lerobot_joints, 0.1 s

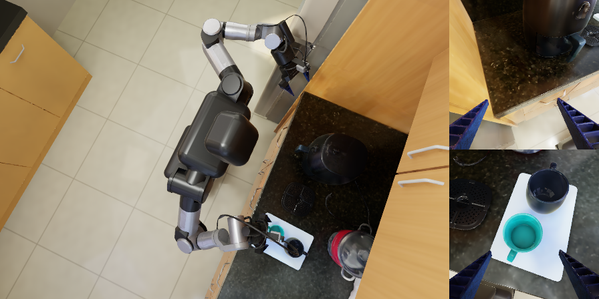R joints -18 -46 -12 -139 -53 102 -69, 383 -271 112, 60 16 -79, 25 -97 0, 103. L joints 65 50 70 -130 125 52 137, 247 421 200, 77 -29 -57, -38 -93 -3, 103. Camera 129 -209 1353, -8 17 -98, 91 41 0
{"right_j1.pos": -18.3, "right_j2.pos": -46.5, "right_j3.pos": -11.8, "right_j4.pos": -139.1, "right_j5.pos": -53.1, "right_j6.pos": 101.8, "right_j7.pos": -68.7, "right_grip.pos": 100, "left_j1.pos": 65.0, "left_j2.pos": 49.7, "left_j3.pos": 70.1, "left_j4.pos": -130.0, "left_j5.pos": 125.1, "left_j6.pos": 51.9, "left_j7.pos": 136.5, "left_grip.pos": 100}

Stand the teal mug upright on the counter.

{"right_j1.pos": -18.6, "right_j2.pos": -43.9, "right_j3.pos": -6.7, "right_j4.pos": -133.9, "right_j5.pos": -47.5, "right_j6.pos": 96.8, "right_j7.pos": -71.5, "right_grip.pos": 100, "left_j1.pos": 65.0, "left_j2.pos": 49.7, "left_j3.pos": 70.1, "left_j4.pos": -130.0, "left_j5.pos": 125.1, "left_j6.pos": 51.9, "left_j7.pos": 136.5, "left_grip.pos": 100}
